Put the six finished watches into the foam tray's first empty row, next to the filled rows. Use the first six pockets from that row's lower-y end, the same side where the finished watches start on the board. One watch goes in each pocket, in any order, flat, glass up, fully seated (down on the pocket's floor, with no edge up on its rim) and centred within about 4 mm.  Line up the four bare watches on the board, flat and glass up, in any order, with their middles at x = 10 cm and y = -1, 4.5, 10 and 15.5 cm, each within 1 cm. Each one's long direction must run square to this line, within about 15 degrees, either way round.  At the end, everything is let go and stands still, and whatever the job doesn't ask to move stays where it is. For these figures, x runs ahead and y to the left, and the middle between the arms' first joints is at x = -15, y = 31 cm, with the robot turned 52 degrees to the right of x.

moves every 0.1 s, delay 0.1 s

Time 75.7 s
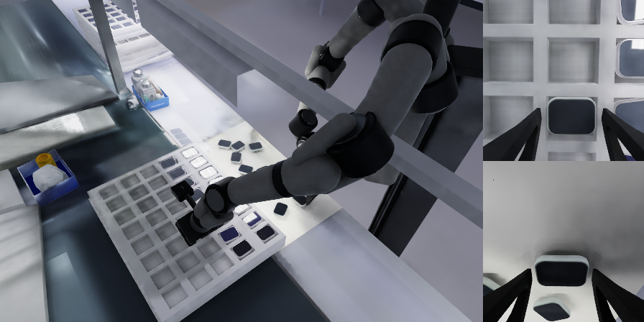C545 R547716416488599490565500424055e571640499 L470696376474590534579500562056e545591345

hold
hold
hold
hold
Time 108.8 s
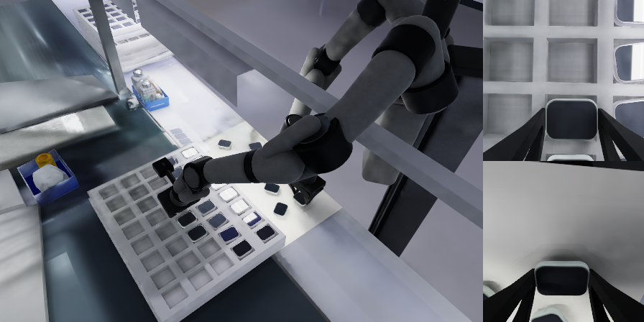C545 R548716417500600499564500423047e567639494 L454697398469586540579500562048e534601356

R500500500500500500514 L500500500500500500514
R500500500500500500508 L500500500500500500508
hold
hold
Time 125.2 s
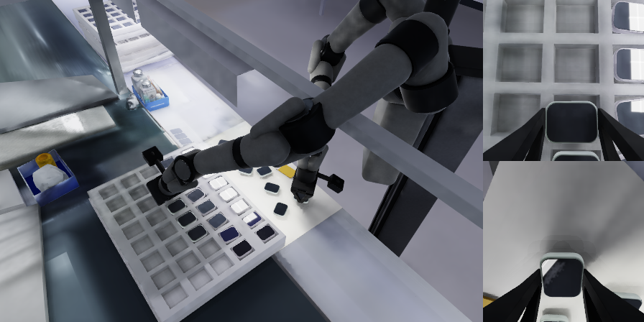C545 R548715417500600501467500405036e571636501 L445694408465581546579499561048e530601368

R501503500e497497498 L500505504
R500503500e496496498 L500505504
R499503500 L500503504
R498503500 L501502504
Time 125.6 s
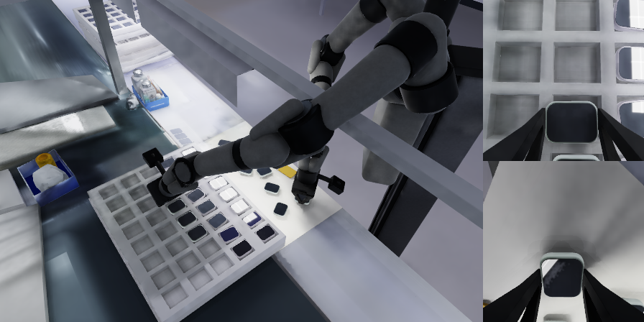C545 R549716417500600500466500406036e570635501 L445696408465581546579499561048e529602368

R499502500 L501502504
L501502504
L501502503
L501502502
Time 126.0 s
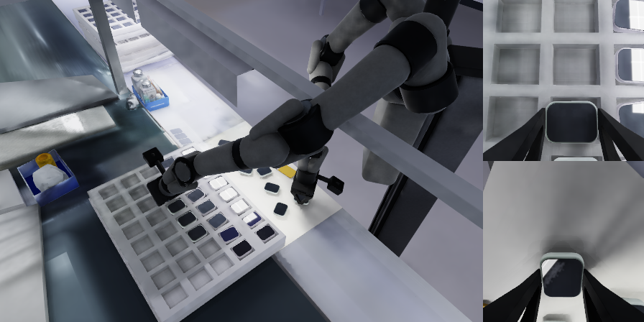C545 R548717417500600501466500406036e570635501 L445696408465581547579499561048e529602368

hold
hold
hold
hold
R500500500500500500514 L499499500500500501514
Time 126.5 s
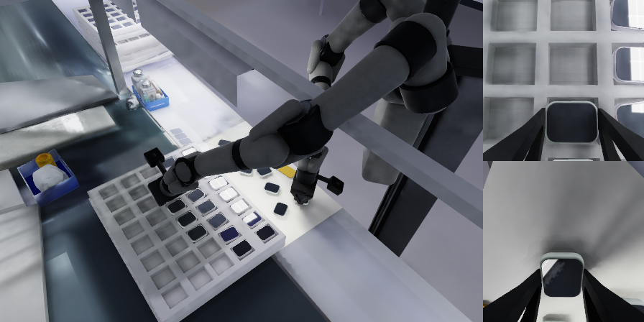C545 R548717417500600500466500406036e570635501 L445697409466581547580499561048e529602369

R500500500500500500508 L499499500500500501508
hold
hold
hold
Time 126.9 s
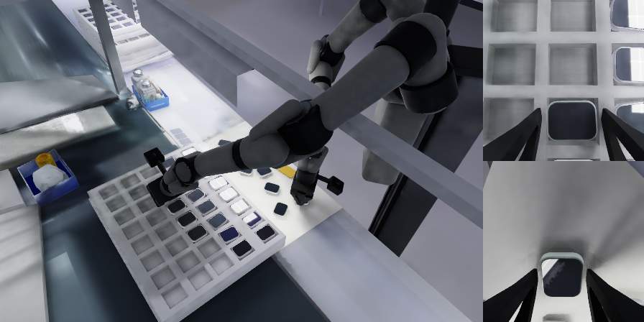C545 R548717417500600500466500406045e570635501 L445697409465581547580499560056e529602369

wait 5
R500497500500500500506 L500497500500500500508
R500494500500500500506 L500494500500500500508
R501488500 L500489501500499500505
R501482500 L500485498
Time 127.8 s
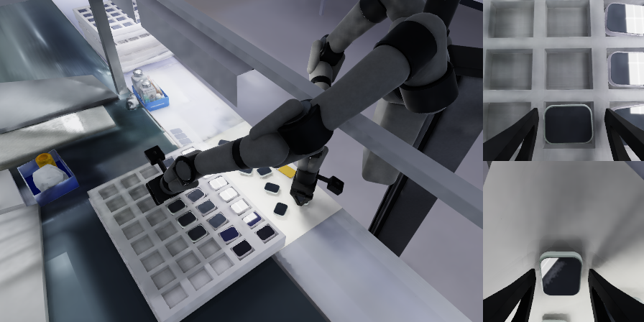C545 R548716417500600500466500406049e570635501 L445695410465581548580499559062e529602368

R496482505 L509486497500502500500
R491485511 L518489497500506500500
R485490518 L528494498501508500500
R483494521 L533496499502509500500
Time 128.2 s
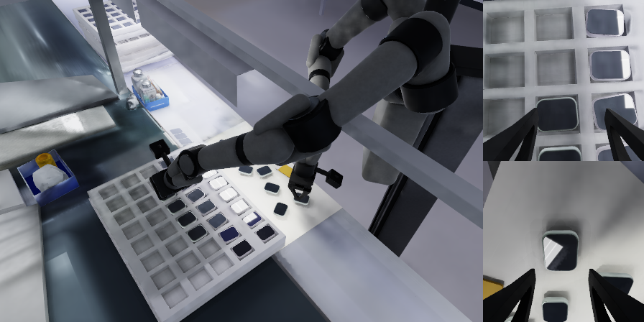C545 R545710418499600499465499406049e569631503 L451691411468581550584500554062e532597364

R484497520e498484510 L529497499502508500500
R483499520501499500500e498485508 L528497498501509501500
R480499522 L532497499501510501500
R478500525 L536499500502511501500
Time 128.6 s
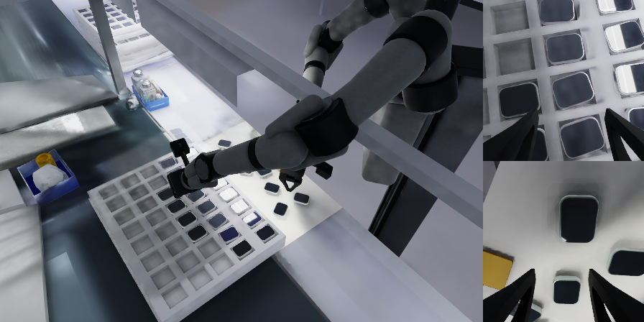C545 R540708424500600500467500406049e569627506 L462690412473579555590499544062e535593358

R487500517 L521499498501506501500
R488501516 L522499498501506500500
R485500518499498499500 L530498502501509500500
R478500525 L538499502501511500500
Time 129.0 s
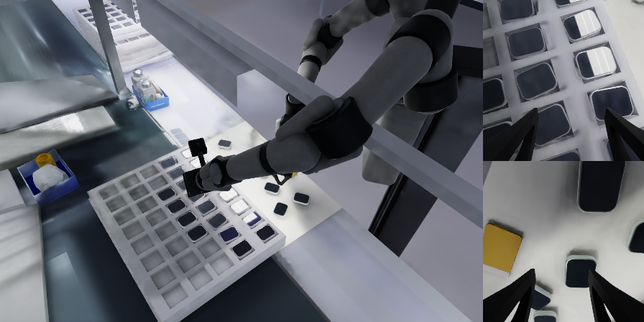C545 R532708432500600500468499405049e569623509 L475690413480578560595500531062e539590353

R485500518 L523500499501507500500
R488500515 L522498499501507500500
R485500517 L529498502502510500500
R478499523 L539500502502512499500
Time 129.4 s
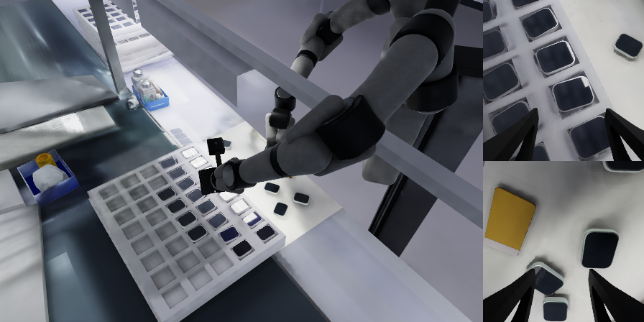C545 R526709439500600499468499405049e569621510 L486689414487576563598501519062e542587350

R486499517 L524500499501507499500
R488500515501499500500 L524499500501506499500
R485500517 L529497502502509500500
R478499523 L539500503502512499500
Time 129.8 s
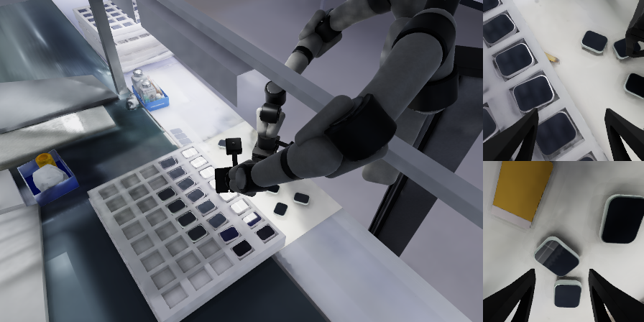C545 R519709446500600500468500405049e568619511 L498689415495575566600501507062e545585348

R486497514 L524501499501507499500
R488499513 L523500500501507499500
R485499516499498499500 L530500502502510500500
R478499523 L539502502502511499500
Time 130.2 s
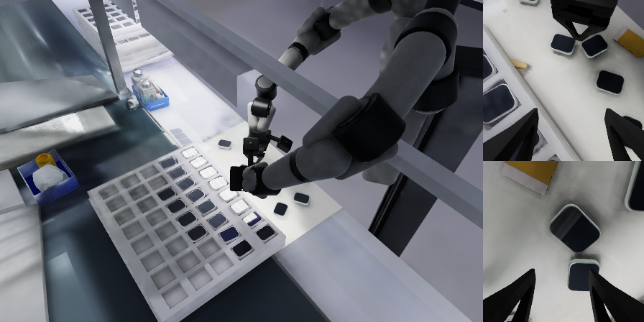C545 R514709452500600501469501405049e568618511 L507690415502574567600501497062e547584346

R486499514 L525502500500506499500
R487499510 L522502500501506499500
R484499514 L529503502501510500500
R478499522500499501500 L537506502502511499500
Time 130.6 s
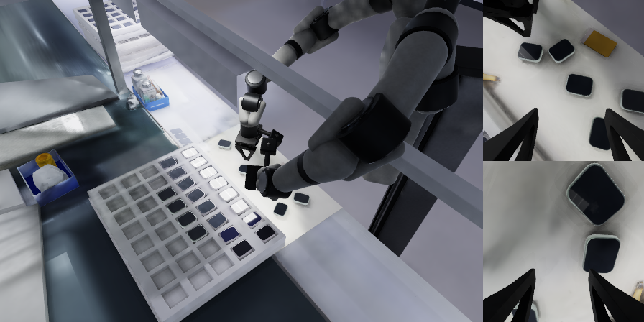C545 R506709459501600500469500405049e566617510 L521691416513572568598500482062e549584345

R487499514 L523504501501507499500
R487499512 L520506501501504500500
R482498513 L529511502501506500500
R477499522 L537514503501507499500
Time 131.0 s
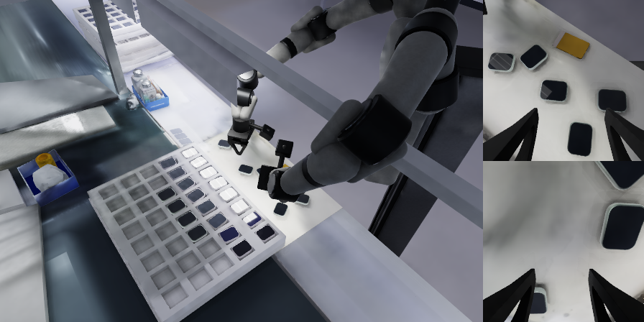C545 R499709466500600499470499405049e564617508 L532693416520571567596501471062e549585345

R488500513 L523509503501504499500
R488500511 L518512505e499513497
R485499510500497500500 L518519503e498518497
R484500515 L522522502
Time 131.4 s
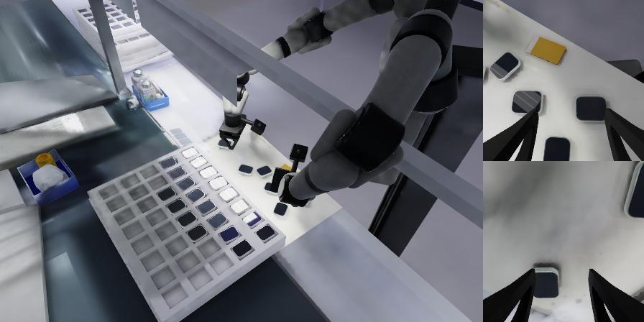C545 R493709473500600500470500405049e560617504 L541698418523570568594502466062e548589345

R489501512 L519520498
R492500505 L510512500
R495502502 L504512499
R496504502 L502514498
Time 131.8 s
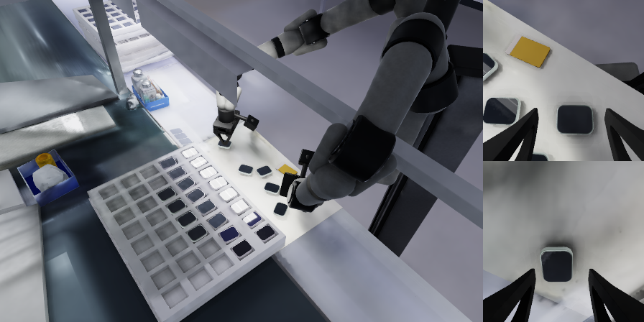C545 R488709478499600501470500404049e557617500 L547703418524569568594501466062e547594345

R497505503 L502514498
R499506502 L501511498e500510498
R499504501 L499508499e501508497
R499503501 L501508497
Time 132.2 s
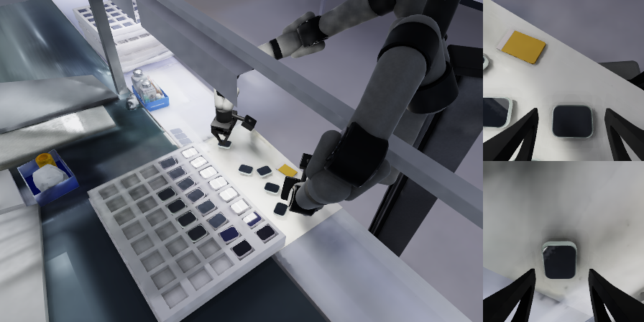C545 R486711480499600501471501404049e555617497 L548707419524569568594501466062e546598346

R499503501 L503508495
R500503501 L501508497
R500504501 L500508497
R500503500 L499507498
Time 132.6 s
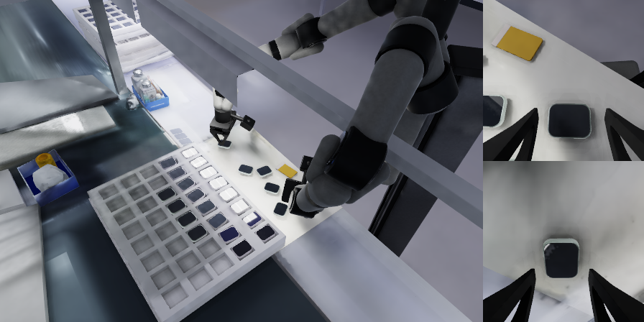C545 R485711481499600501471500404049e554618495 L549709418524569568594500466062e546599345

R501502499 L498504499
R501501498 L498503499
L498502499
R502501500 L498502499
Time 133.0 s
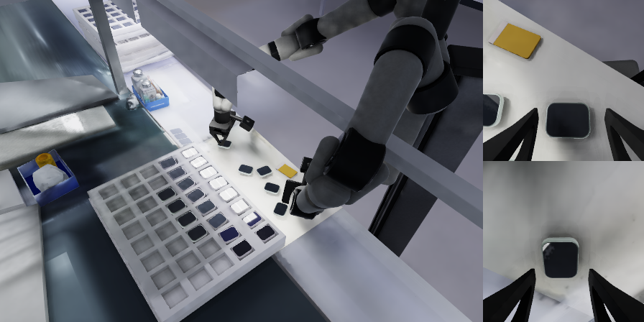C545 R484712481499600501471500404049e554618494 L549710418524570568594500466062e546600346

R502501501 L498502499
L498502499
hold
hold
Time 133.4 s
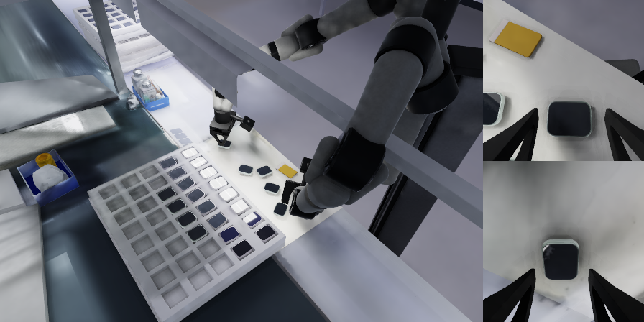C545 R485712480499600501471500404049e554618494 L549711418524570567594500466062e545600346

hold
R501502500 L500501501
R501504500 L500502502
R501505499 L500503502500501500500
R501505500 L500503502
R500505498 L500503502
R500503499 L501502502
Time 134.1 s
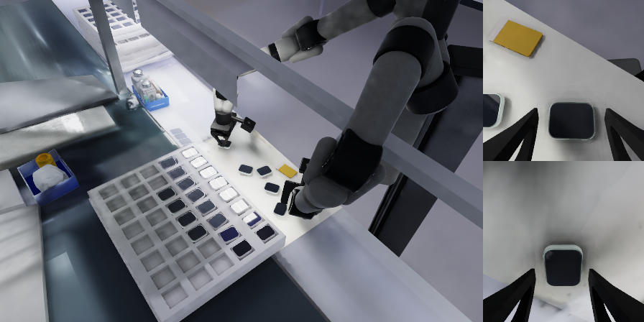C545 R486714481499600501471501404049e554619494 L549711418524570567594500466062e545601346

R500503499 L500502501
R499504499 L500503500
R500506498 L500504500
R501506497 L501503500
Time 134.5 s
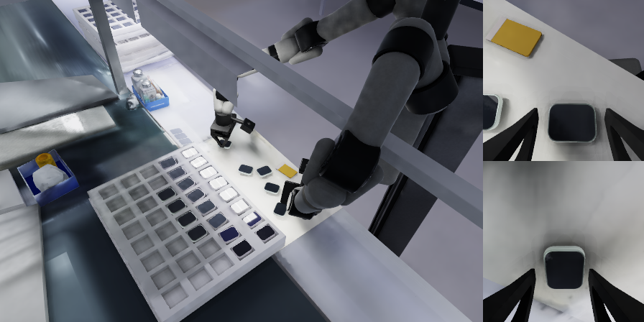C545 R485715481499600501471501404049e553620493 L549713419524570567594500466062e544602347

R501505498 L501503500
R500503499 L500502501
L500502501
R500500498 L500503501
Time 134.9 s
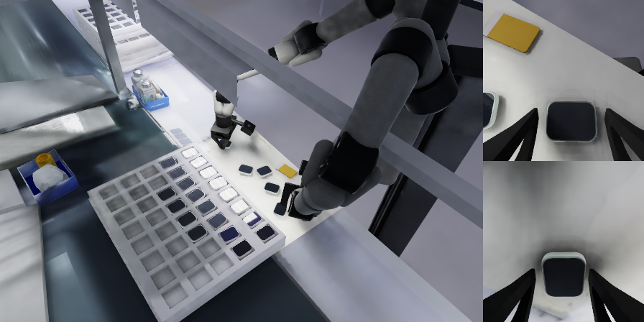C545 R485717481499600501471501404049e553621492 L549714419524571567594500466062e544603347

L500504501
L501503501
L501501502
hold
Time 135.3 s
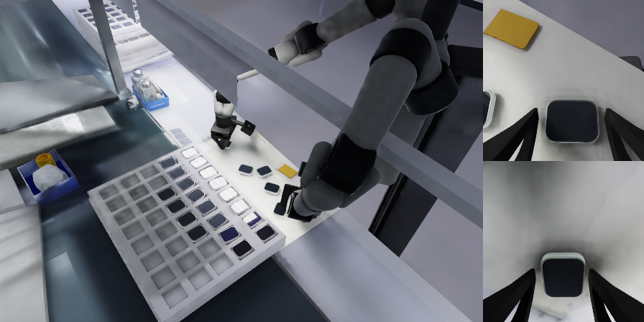C545 R485717481499600501471501404049e553621492 L549716418524571566594500466062e544605348

L501499501
hold
L500498501
hold
R500500500500500500480 L500499501500501500480
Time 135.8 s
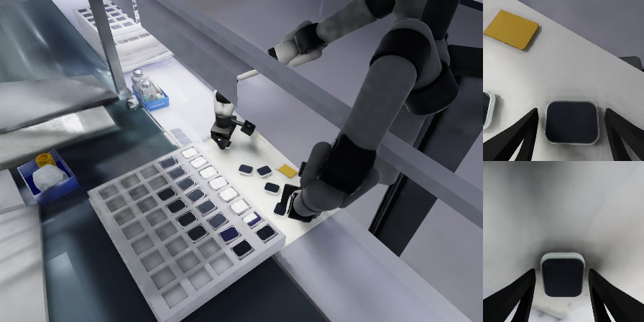C545 R485717481499600501471501404049e553621491 L549716419524571567594500466062e544605348

R500500500500500500480 L500499500500501499480
R500500500500500500489 L501500500500501499489
R500500500500500500494 L501500500500500500495
R500500500500500500494 L501500500500500500495
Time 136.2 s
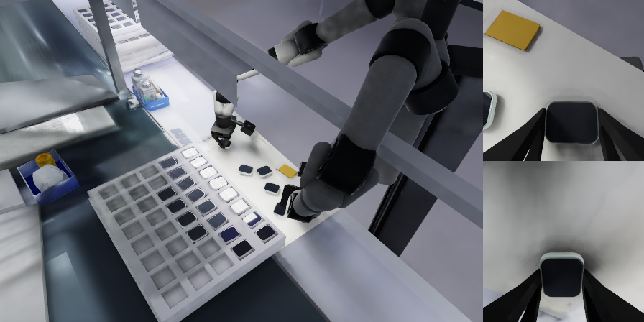C545 R485717481499600501471501404036e553621491 L549716419524570567594500466048e544605348

R500500500500500500494 L501500500500500499495
R500500500500500500504 L501500500500500499505
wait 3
R500497500 L500497500
R500494500 L500494500
R499488500 L500489500
R497482505 L500485500
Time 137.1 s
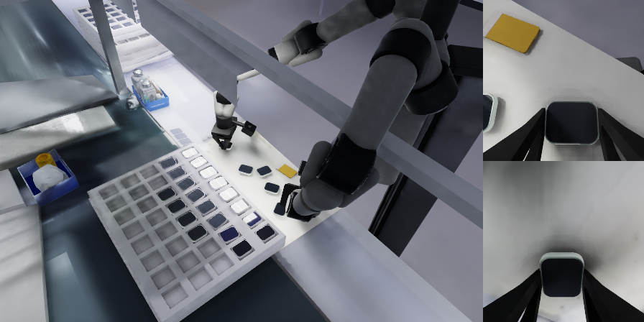C545 R486716479500600500472500404036e553620492 L549714419525570567594500465048e544604347

R501480501 L499481497
R506482496 L497478497
R514488489 L490472496
R519493487 L485468495
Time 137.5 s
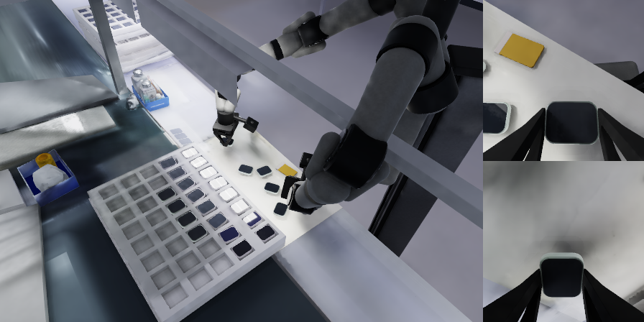C545 R489710475500600500472500404036e557617499 L549706420526569568593500464048e546597345

R519496487500502500500 L485473494
R519498487 L479479494499498501500
R520498485 L474481493499496500500
R523499480 L469479493499495500500
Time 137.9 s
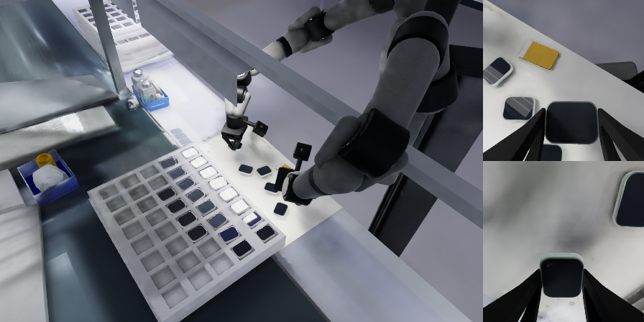C545 R497709468499600500471500404036e562616506 L542696418525570567594499465048e550588343

R523498479 L463483493500491502500
R523499480501502500500 L463489492500488501500
R523499480 L463494490499487500500
R523499479 L463496490499487500500
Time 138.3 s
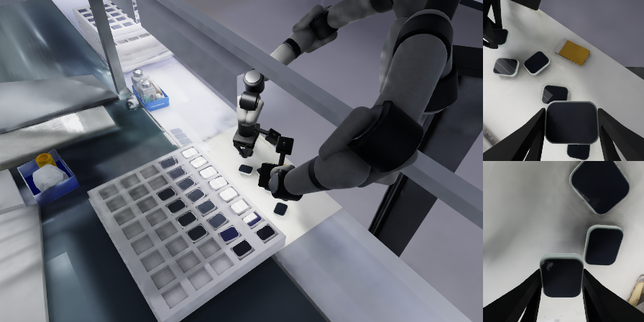C545 R505709460499600500470500404036e565616509 L530689417518569570597501475048e552585342

R523499479 L463499490499487500500
R525500478 L463501490499486500500
R515500487 L479502492499491500500
R515500487 L479502494499492500500
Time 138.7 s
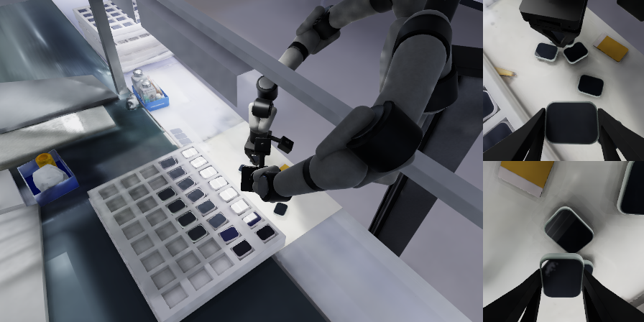C545 R515708449499600500470500404036e567617510 L514687414504570572600501493048e551585342

R518500484500502500500 L468501493499488500500
R525500476 L459501491499486501500
R516500486 L477501495500492501500
R514500487500501500500 L478502495499492500500
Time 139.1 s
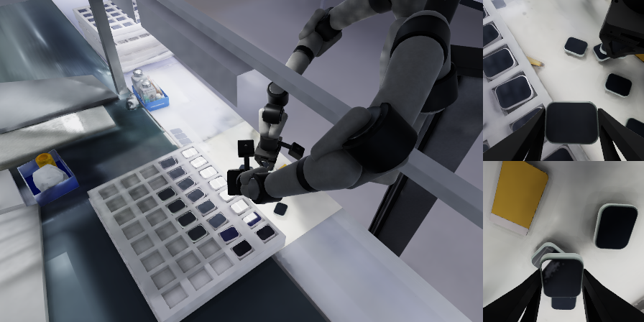C545 R523709442500600499469500405036e568619511 L502687412495570572600502506048e550586343

R517499482e504511499 L470502493499488500500
R525499475 L460500492499486501500
R517501484 L476501495499491501500
R514500485500501500500 L477502495499491501500
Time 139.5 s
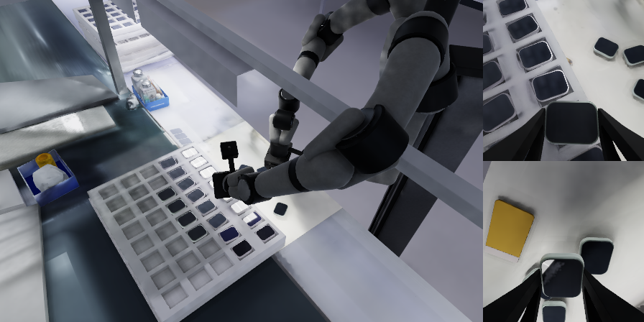C545 R530709436500600500468500405036e569622510 L491686410485570570598502519048e548588344

R516498482 L471503493499489500500
R525498473 L461501492499487501500
R516499482 L476500495500491501500
R513499484 L477500495500491500500
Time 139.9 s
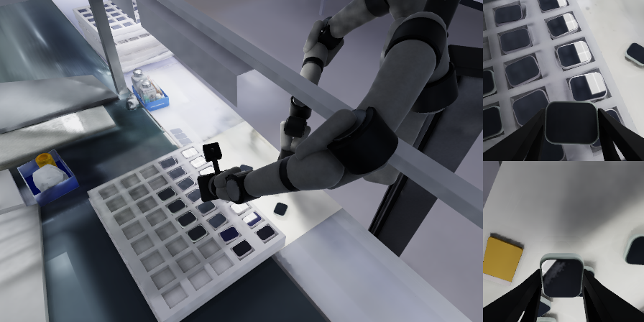C545 R538709428500600500467500406036e569625508 L479686408475570567595503532048e545590345

R517499481 L471504492499488499500
R526500473500500500500 L461501491499486501500
R516499481 L477500496499492501500
R507502488 L479501496499492500500
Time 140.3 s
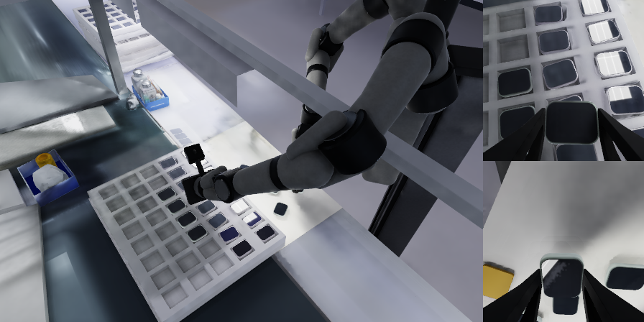C545 R545709421500600501467501406036e569629505 L468686406466569564590503544048e542592348

R505505492 L475504493499490499500
R508507492 L471501493499489501500
R508507494 L478501495499492501500
R502505497 L486501497499494500500
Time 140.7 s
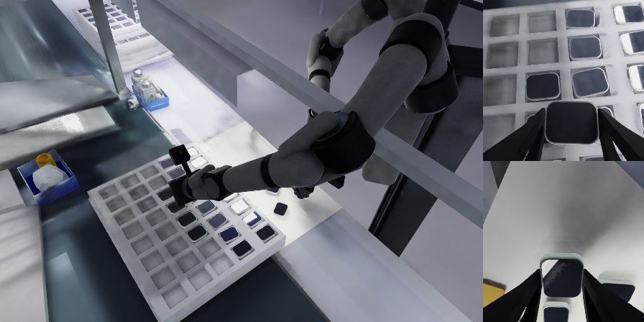C545 R548711417500600500467500406036e569632502 L459686405459570559584503554048e540594350

R500505499 L488503495499495499500
R499505501 L488502495499495500500
R499504501e497497498 L489501496500495500500
R499504501e497497498 L492502497500496500500
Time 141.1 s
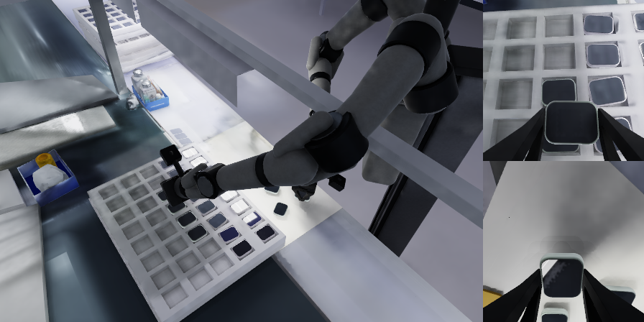C545 R549713417500600501467500406036e569633501 L454686404456570557581503558048e538596352

R498502500 L493502496499496500500
R497502501 L493502496499496500500
R497502500 L493501496499496500500
R498503501 L493501496499497500500
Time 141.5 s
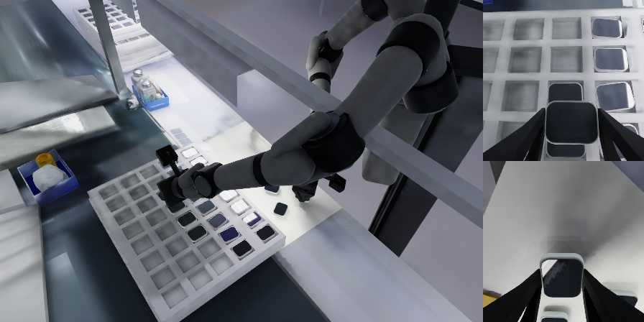C545 R549714417499600501467501406036e568632501 L451686404454569556579503561048e537597353

R498502500 L494502496499497500500
R498502500 L495501497499497500500
R498501500 L498502498
L498501497
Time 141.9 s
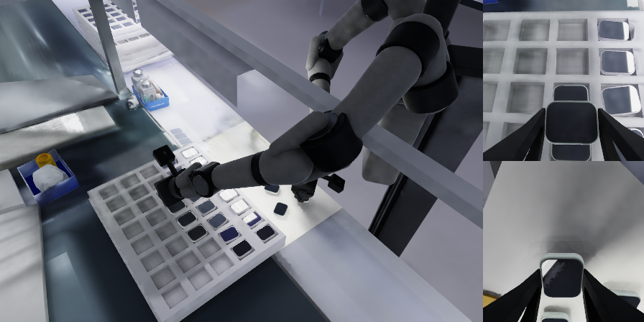C545 R548714417499600501467501406036e568632501 L450686404453570555578503562048e537597353

L498501496
L498501496
L498501496
L499501498
hold
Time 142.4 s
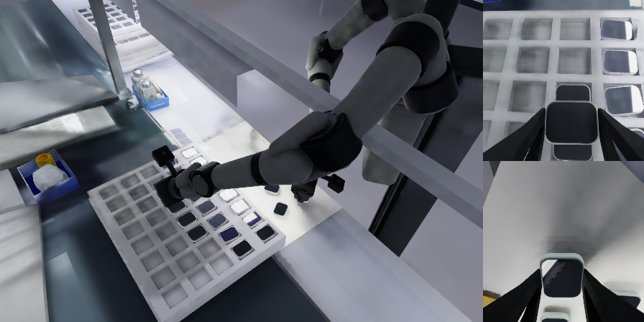C545 R548714417499600501467501406036e568632501 L449686403453570554577504563048e537597354

L497503503e497502504
L491509511501500499500e490506516
L483514524501500498500e483510532
L479513537e479512544
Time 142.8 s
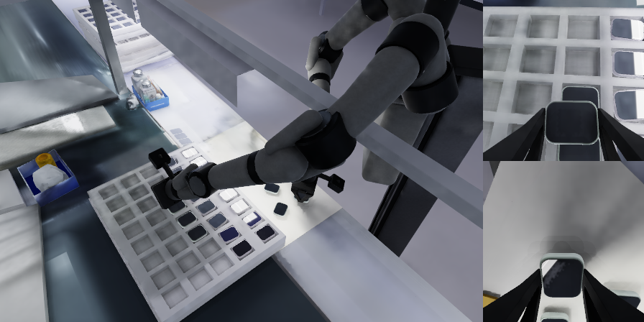C545 R548714417499600501467501406036e568632501 L446690403452571551575503566048e534599358

L476503548502503500500e481509549
L478494546502504502500e486505544
L486492534501503503500e492502530
L495496517e497501513
